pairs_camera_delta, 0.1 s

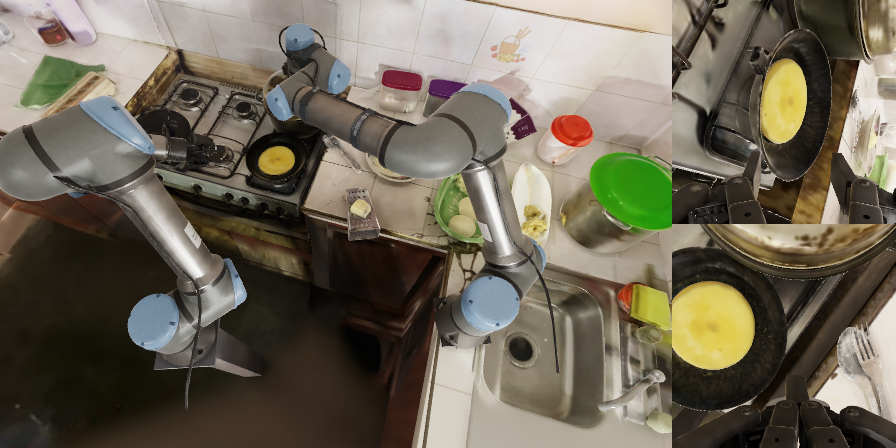R -99 -347 1150, -3 40 92, 95 -27 14, 0. L -396 -238 1184, 81 -1 59, 49 -53 -69, 50. Camera 1160, 1 -46 -89

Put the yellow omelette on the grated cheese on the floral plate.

R: position x=-54 y=+28 z=+44 rotation rx=-0.4 ry=-0.1 rz=-0.3 grip=-1 | L: position x=+25 y=+8 z=+40 rotation rx=-0.1 ry=+1.0 rz=+0.0
